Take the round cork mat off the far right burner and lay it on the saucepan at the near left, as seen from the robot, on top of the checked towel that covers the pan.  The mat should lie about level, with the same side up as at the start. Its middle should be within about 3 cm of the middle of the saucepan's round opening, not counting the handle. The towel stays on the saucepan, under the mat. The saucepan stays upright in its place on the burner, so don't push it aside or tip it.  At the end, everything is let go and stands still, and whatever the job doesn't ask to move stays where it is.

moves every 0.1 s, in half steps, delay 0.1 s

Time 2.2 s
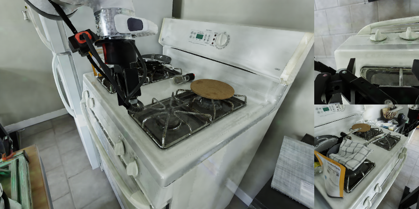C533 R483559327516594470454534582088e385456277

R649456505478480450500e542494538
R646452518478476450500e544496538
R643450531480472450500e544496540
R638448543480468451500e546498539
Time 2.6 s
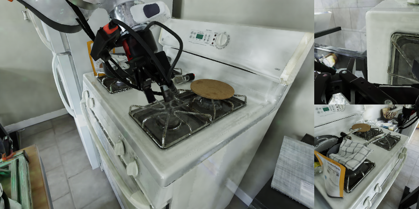C533 R502553328540584464456552573088e389455281

R631450555483466453500e546500539
R622452566483462455500e548500539
R612458575486458458500e548502539
R599464583485456461500e548504539
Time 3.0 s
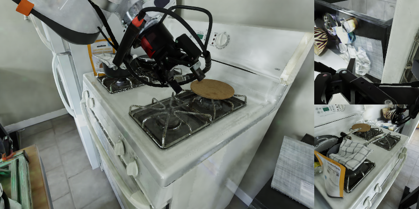C533 R523544337569565469458571556088e396455286

R588472588486454464500e549506536
R575480593488452470500e549506536
R566488596489452474500e549508534
R555498595488452478500e549510534
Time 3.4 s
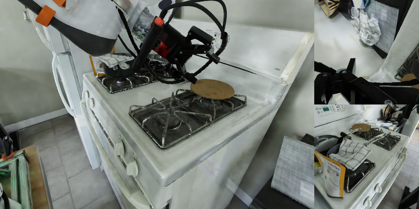C533 R533540348584551481460581542088e402455290

R544508592486450481500e548510532
R533518590486450485500e548512530
R525526582487452489500e547512529
R517532576486454494500e545512527
